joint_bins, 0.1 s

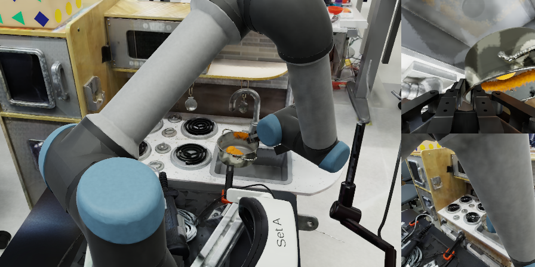R joints -221 -34 100 -155 -46 97, 663 -163 64, 45 54 -71, -69 71 10, 9. Camera -378 -181 786, 81 15 -56, 18 -98 0

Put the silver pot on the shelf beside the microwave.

128 125 131 124 128 135 1
